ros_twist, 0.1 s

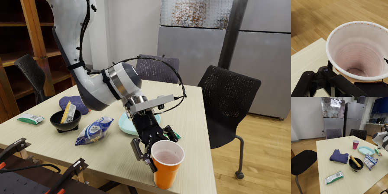R 332 -307 71, -52 -67 -52, -79 61 0, 80. Camera 6 -339 436, 86 28 -43, 32 -95 4

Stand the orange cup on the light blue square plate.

twist: {linear: {x: -0.003, y: 0.001, z: 0.162}, angular: {x: 0.00, y: 0.00, z: 0.00}}
gripper: {position: 0.081}
